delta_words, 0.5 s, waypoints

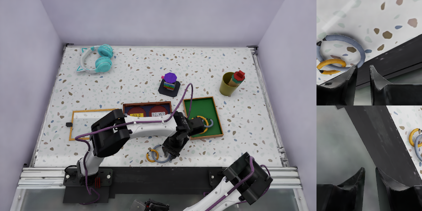R -23 884 65, -59 57 57, 46 -35 82, 21. L 63 920 255, 2 100 -7, 79 -6 -61, 20. Camera 964, 1 88 48, 100 -1 0

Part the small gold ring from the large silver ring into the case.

R left 9 down 19 away 166 tipnear 7 cw 19 tipright 6 close 1 L tipaway 0 close 1
